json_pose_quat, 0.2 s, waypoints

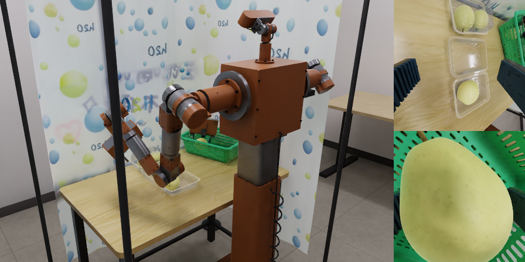R 627 -237 41, 0 17 -98, 56 81 14, 87. L 472 291 194, 35 -56 -75, -11 -82 56, 80. Camera -779 960 802, 72 -60 -34, -64 -77 0
{"right": {"position": [0.627, -0.237, 0.041], "rotation": [0.027, -0.294, -0.952, -0.083], "gripper": 0.087}, "left": {"position": [0.472, 0.291, 0.194], "rotation": [0.299, 0.935, 0.002, 0.188], "gripper": 0.080}}

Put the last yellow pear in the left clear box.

{"right": {"position": [0.627, -0.236, 0.042], "rotation": [0.024, -0.294, -0.952, -0.087], "gripper": 0.073}, "left": {"rotation": [0.297, 0.937, 0.005, 0.182]}}
